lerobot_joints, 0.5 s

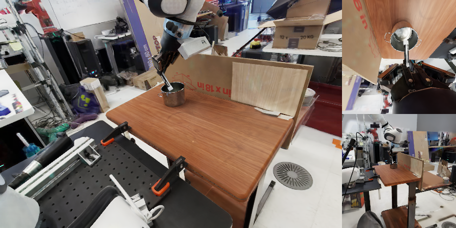R joints -24 29 33 -117 25 136 -112, 570 176 133, -9 53 -84, -99 -15 1, 16. Camera 162 -357 361, 52 66 -54, 72 -68 -13
{"j1.pos": -24.2, "j2.pos": 29.4, "j3.pos": 32.9, "j4.pos": -116.5, "j5.pos": 24.9, "j6.pos": 136.5, "j7.pos": -111.7, "grip.pos": 18}

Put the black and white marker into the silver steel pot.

{"j1.pos": -22.8, "j2.pos": 33.6, "j3.pos": 30.7, "j4.pos": -115.7, "j5.pos": 23.0, "j6.pos": 140.6, "j7.pos": -112.8, "grip.pos": 0}
